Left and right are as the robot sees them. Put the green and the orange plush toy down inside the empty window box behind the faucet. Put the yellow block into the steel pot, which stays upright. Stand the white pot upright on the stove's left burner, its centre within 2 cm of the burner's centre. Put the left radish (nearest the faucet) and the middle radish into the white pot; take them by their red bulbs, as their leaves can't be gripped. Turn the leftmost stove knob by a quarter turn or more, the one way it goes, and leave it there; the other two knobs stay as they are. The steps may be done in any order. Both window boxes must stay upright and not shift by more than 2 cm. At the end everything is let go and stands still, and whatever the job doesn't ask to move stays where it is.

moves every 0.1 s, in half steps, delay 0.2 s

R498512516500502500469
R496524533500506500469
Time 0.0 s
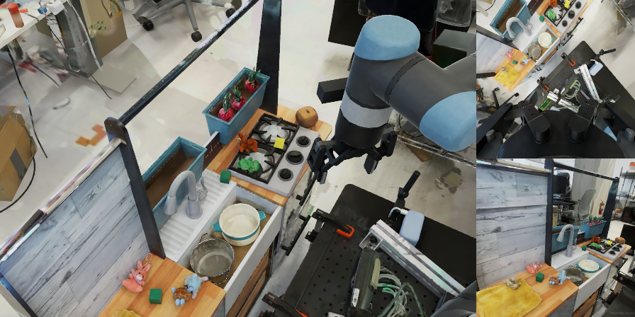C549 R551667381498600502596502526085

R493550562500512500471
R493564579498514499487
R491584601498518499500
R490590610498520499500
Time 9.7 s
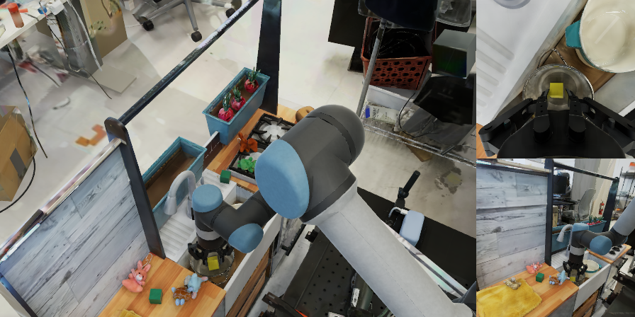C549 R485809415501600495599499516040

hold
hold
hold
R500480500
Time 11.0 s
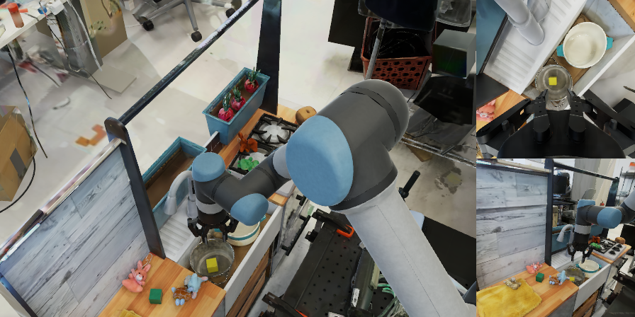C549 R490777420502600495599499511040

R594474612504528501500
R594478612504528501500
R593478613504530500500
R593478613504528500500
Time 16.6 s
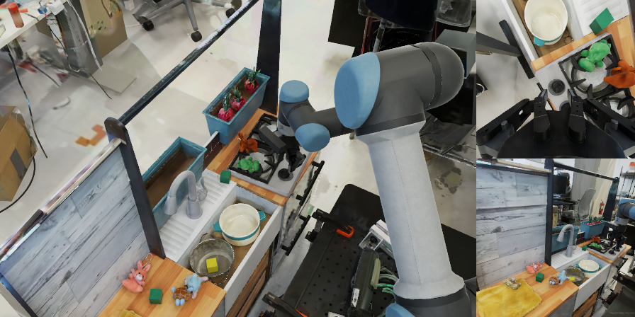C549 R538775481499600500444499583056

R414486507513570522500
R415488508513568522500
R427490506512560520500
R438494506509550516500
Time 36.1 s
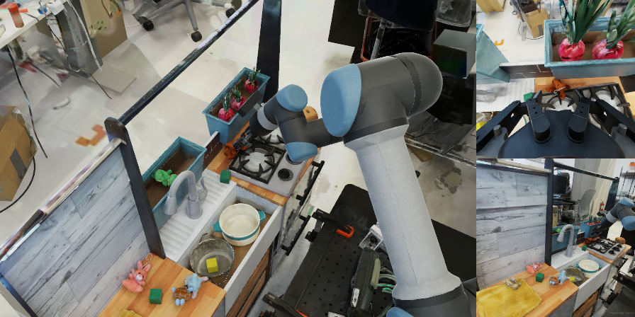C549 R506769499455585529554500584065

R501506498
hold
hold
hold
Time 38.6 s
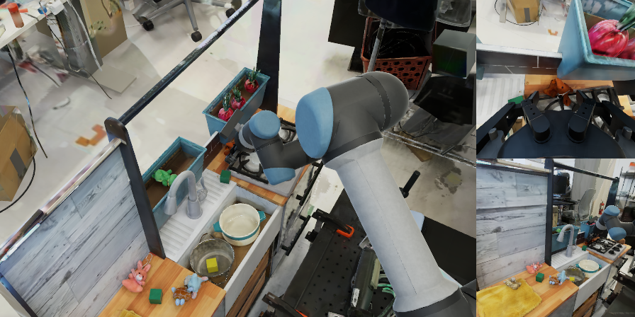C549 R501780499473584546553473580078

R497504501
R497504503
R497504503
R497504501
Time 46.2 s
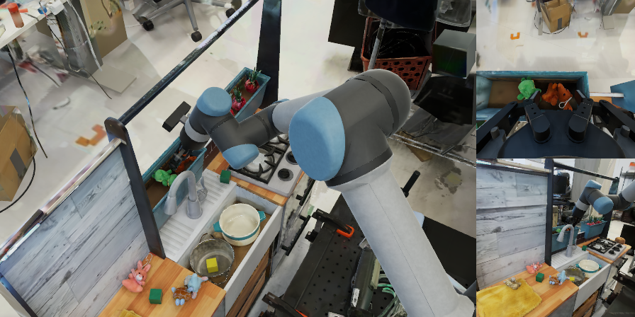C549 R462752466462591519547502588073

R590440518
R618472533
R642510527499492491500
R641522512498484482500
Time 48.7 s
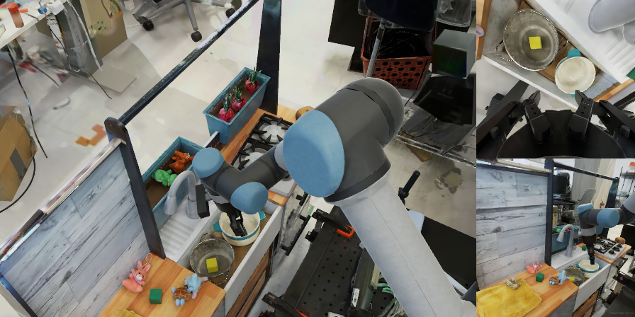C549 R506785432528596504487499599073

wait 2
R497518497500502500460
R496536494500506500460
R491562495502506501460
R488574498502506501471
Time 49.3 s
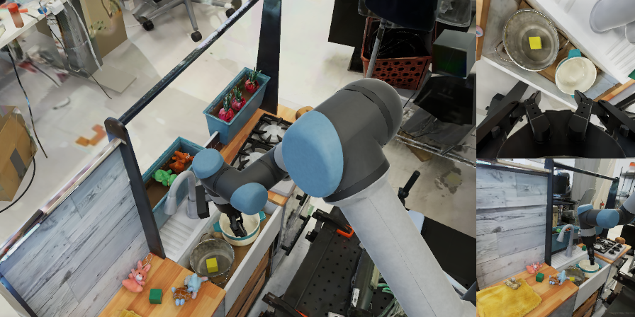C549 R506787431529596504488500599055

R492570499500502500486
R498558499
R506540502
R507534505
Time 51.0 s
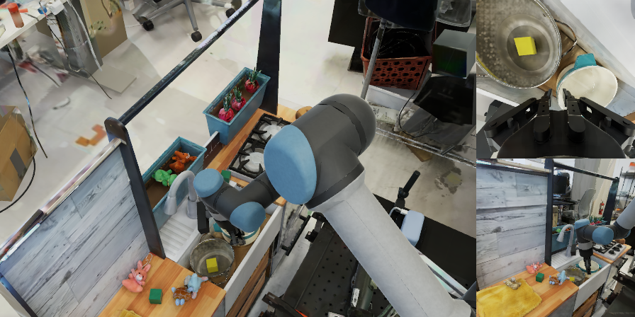C549 R506804431529596504491499600008

R498498499500500500495
R500498500500500500495
R500498500500500500495
hold
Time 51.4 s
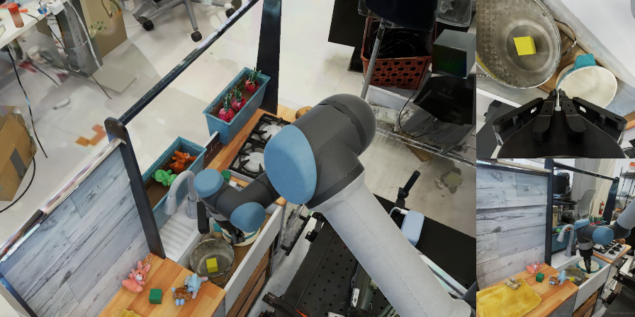C549 R506804431529596503491499600005

hold
hold
hold
R501480498
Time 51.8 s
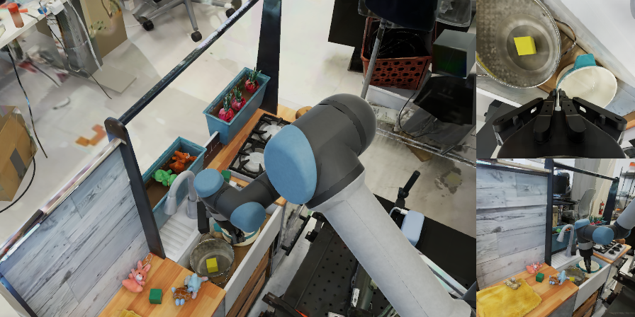C549 R506804431529596503491499600005

R501462498
R501426496
R501408496
R501378496
R501366498
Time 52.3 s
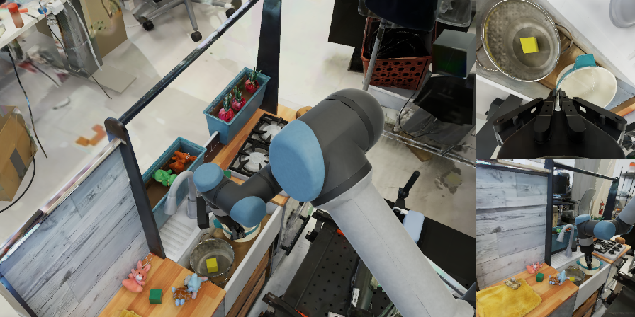C549 R506793431529596504491499600005

R505360510
R508366523
R523410569501500503495
R531448609504500506495
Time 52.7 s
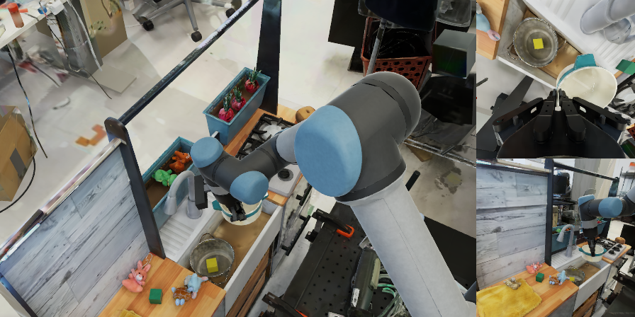C549 R506769432529596503491499600005

R541490638504500506495
R540500640504500506495
R541510638504500506495
R541512638504500506495
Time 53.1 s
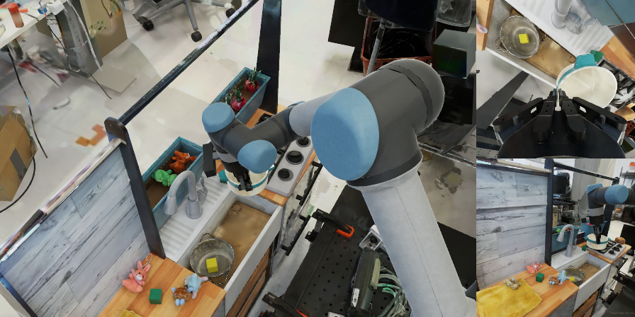C549 R512762453525597506491496600005

R538518622
R533524609501500503495
R520540564
R512552530
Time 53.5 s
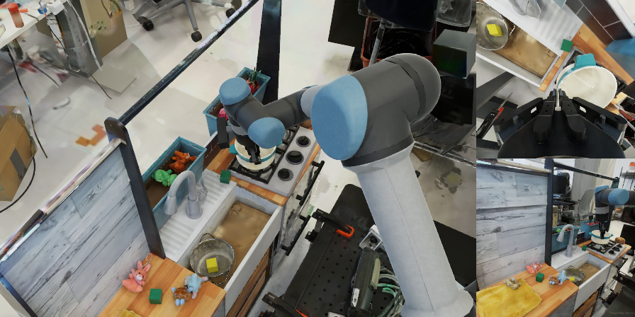C549 R519763476522597508491494599005

R505552504
R504540501
R502524501
R503516499
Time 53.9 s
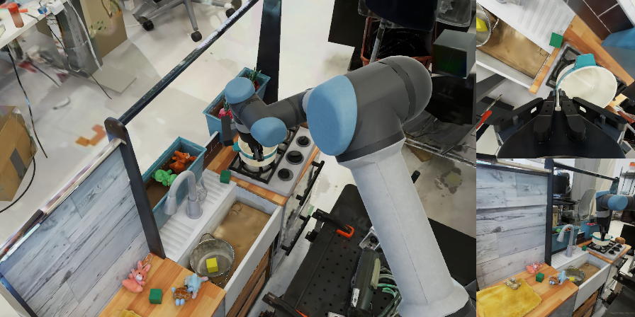C549 R520770480522597509491493599005

R503512499
R503510499
R503510499
R503510499
R503508499
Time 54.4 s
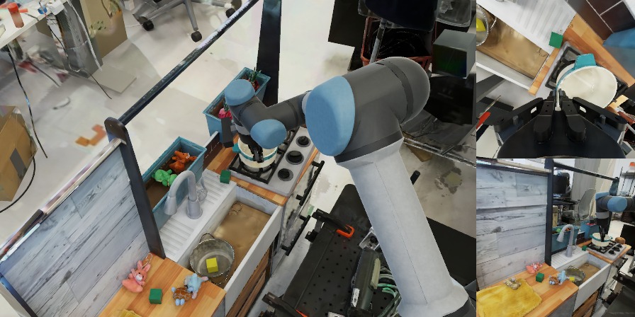C549 R520771480522597509491493599005

R500504500
hold
hold
hold
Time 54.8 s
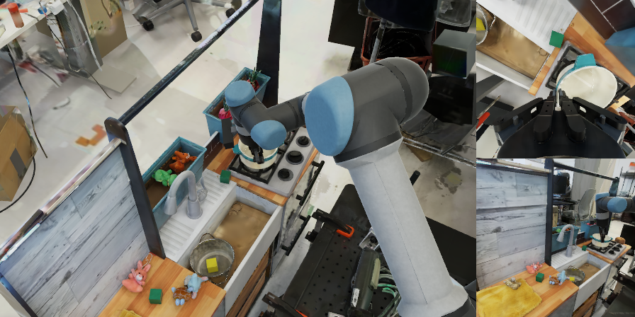C549 R520771480522597508491494599005

hold
R501500498500500500540
R501500498500500500540
R500500500500500500540
R500498500502500501540
R500498500502500501530
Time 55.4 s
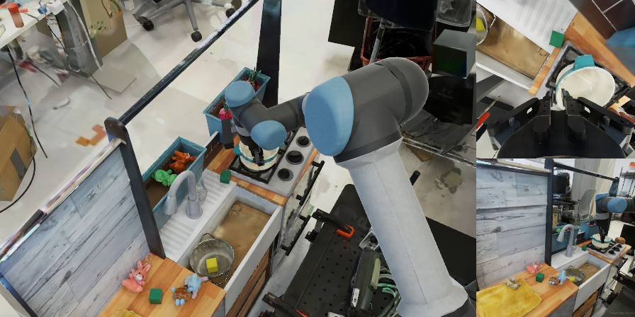C549 R520772480522597508491494599031

R500500500500500500518
R499496502500500500506
hold
hold
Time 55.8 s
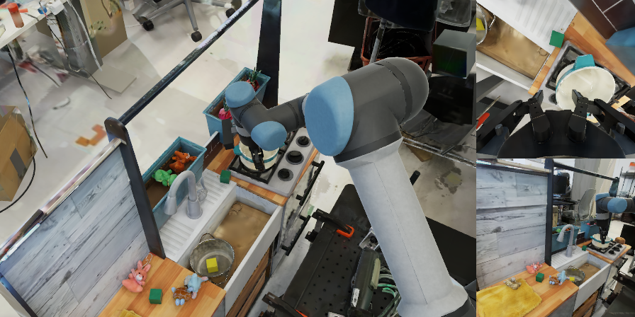C549 R520772480522597508491494599061

hold
hold
R500478500
R500456500
R505418510500506506500
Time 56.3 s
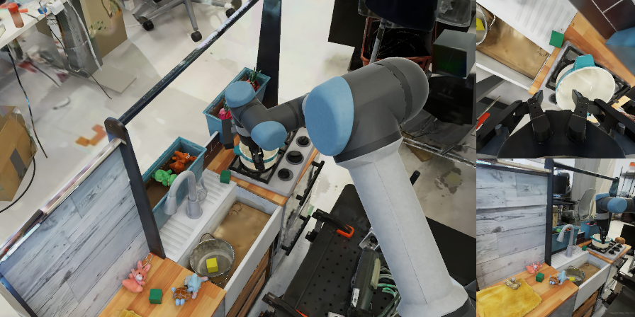C549 R520771480522597509491493599061

R508398523501512513500
R521398555504530534500
R531412581507544548500
R543428600507554559500
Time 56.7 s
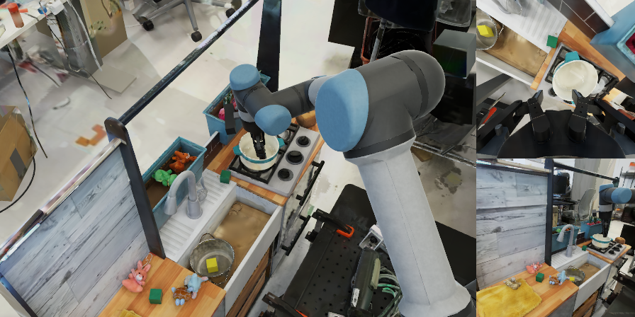C549 R521755484515599508498492600061

R543430600507554560500
R529438608505552558500
R512442612506552556500
R458472608504536538500
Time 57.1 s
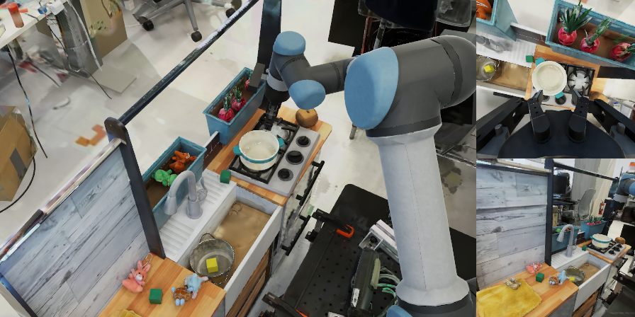C549 R528743502481597513534494594061

R417502599502520522500
R393524581500504506500
R404526566
R430522542
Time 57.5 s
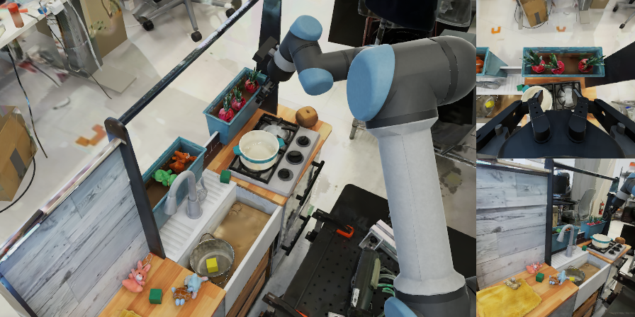C549 R517740521466592520550500587061

R448520529
R477514510
R488512504
R497510497
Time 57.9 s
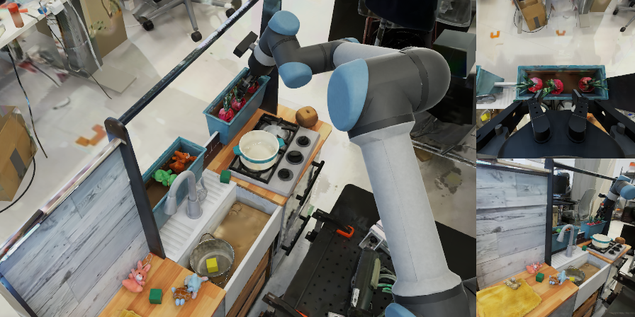C549 R507742527466592520550500587061

R499508497
R499508497
R499508497
R499506497
R499504497
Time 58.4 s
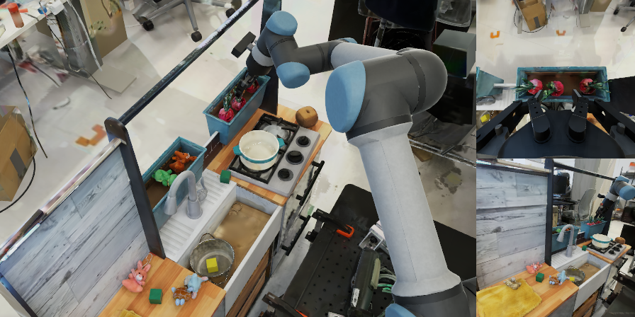C549 R507742527466592519550500587061

hold
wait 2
R497516503
R494532504
R489552506
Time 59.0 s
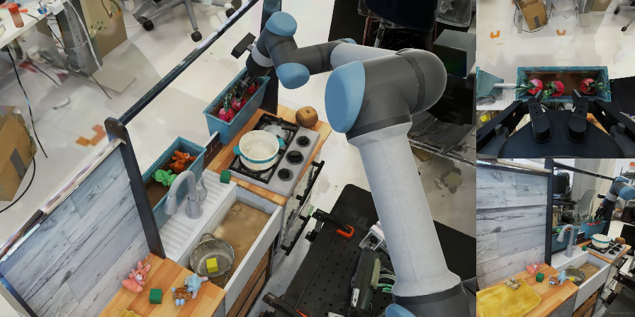C549 R507743527466592519550500587061

R489560506
R488554508
R491542507
R489526506
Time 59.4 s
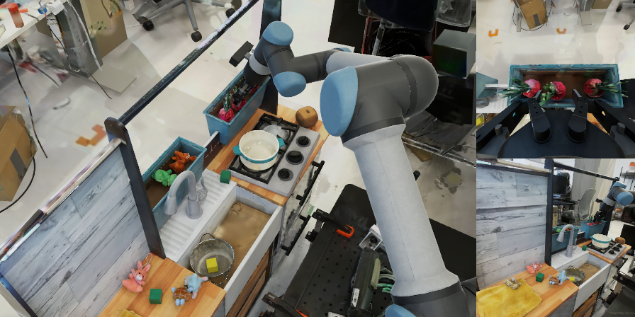C549 R505753528466592519550500587061

R491522507
R493512506
R497504503
hold
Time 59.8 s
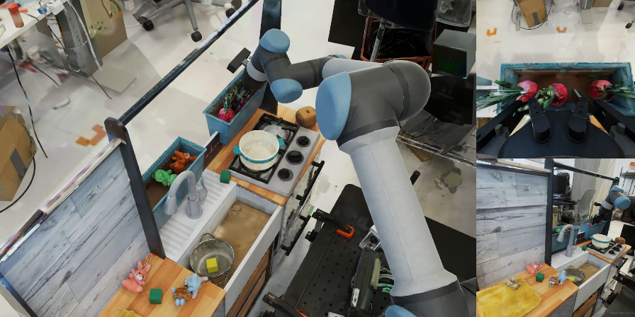C549 R503758529466592519550500587061

hold
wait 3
R499498502501500498470
R499498502501500498470
R500498500501500498471
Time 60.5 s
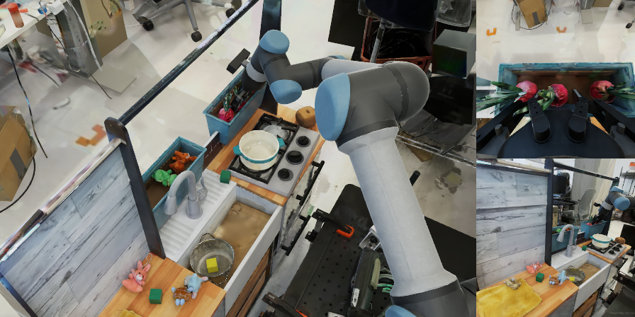C549 R503758529467592519550500587059

R500500500500500500487
R503500499500500500488
R502500501498500499488
R503502499498500499488
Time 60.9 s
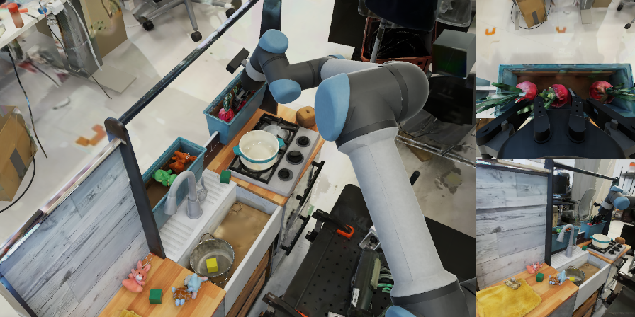C549 R503757529467592519550500587043

hold
hold
hold
hold
R499480502
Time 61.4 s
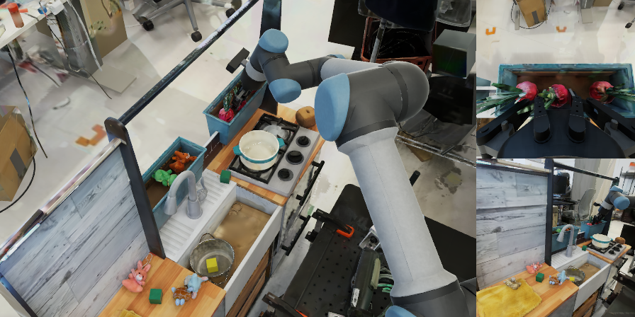C549 R503758529467593519550500587043

R497458503
R496428505
R494408504
R507412464
R520424422502502501490
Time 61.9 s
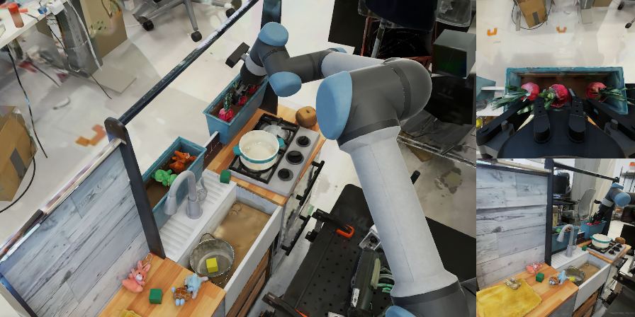C549 R503749529468593518550501587043

R534464380501504498490
R535488370501506498490
R535534383
R529558402
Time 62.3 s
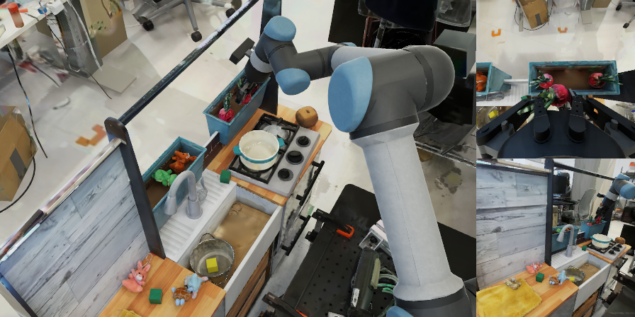C549 R508742512469593518552500586043

R520586443500502500490
R512594468
R507600492
R507600494
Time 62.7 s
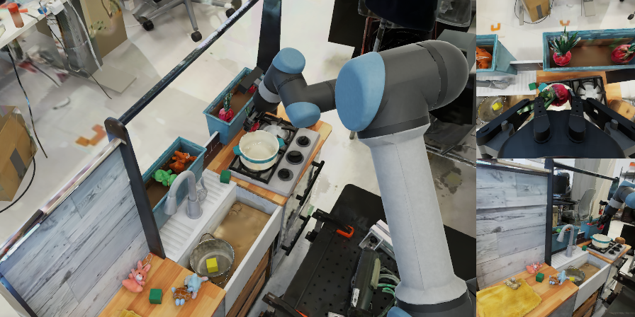C549 R513756498469593519553501585043

R505584498
R503568499
R502548501
R501540503
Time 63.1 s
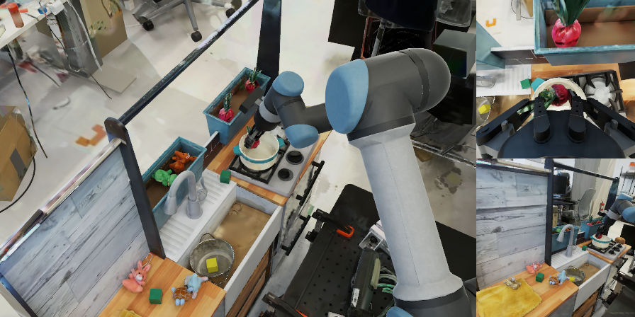C549 R513771497469593519553500585043

R501522503
R501510503
hold
hold
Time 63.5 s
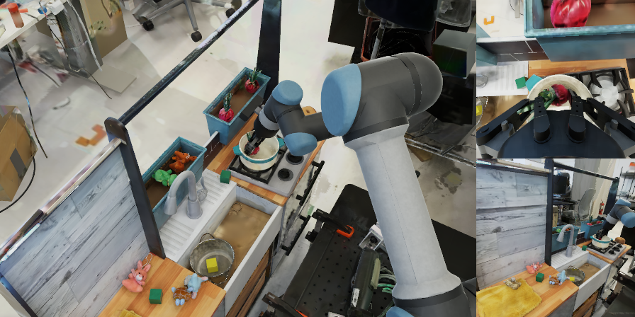C549 R514776497469593519553501585043

R499500502502500501514
R499500502502500501509
R499500502500500500509
hold
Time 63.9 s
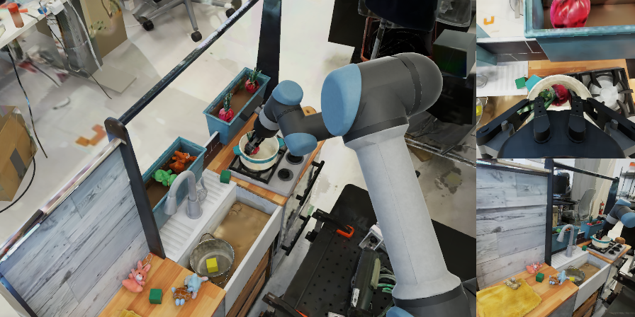C549 R514776498469593519553500585052

hold
hold
hold
R503482497
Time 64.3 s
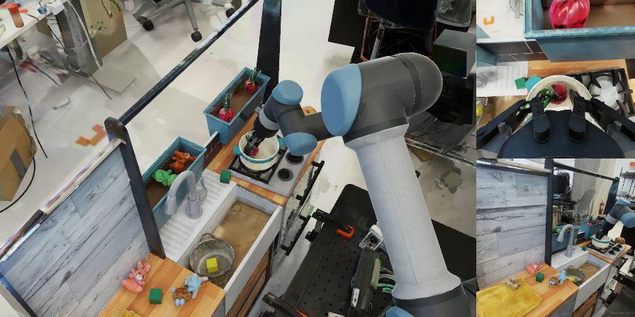C549 R514776497469593519553500585052

R506464496
R511428494
R516404493
R516378504492486510500
R512368518484474519500
R504374538472458532500
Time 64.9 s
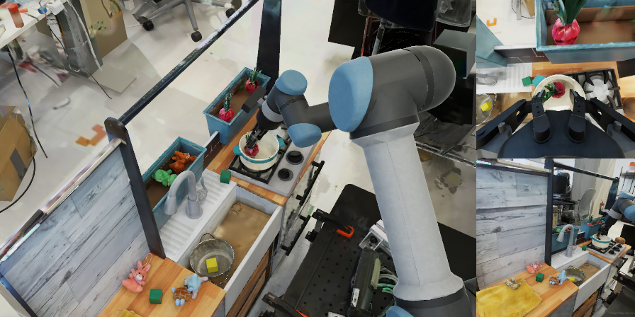C549 R516762496469593517552502585052

R500388549469452535500
R464424570472456532500
R431456578480466524500
R412496573489484513500
